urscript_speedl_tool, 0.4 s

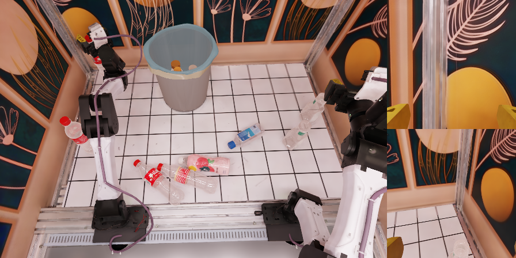R 430 475 397, 26 18 95, 97 -7 -25, 82. L -432 557 752, -67 -34 66, 71 -2 71, 65. Camera 855, -2 87 49, 100 2 0

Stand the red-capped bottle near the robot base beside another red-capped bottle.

speedl(in_tool([0.000, 0.000, 0.000, 0.00, 0.00, 0.00]), a=5) # right
rq_move(41) # right
speedl(in_tool([-0.068, -0.024, -0.157, -0.39, -0.92, 0.39]), a=5) # left
rq_move(97) # left
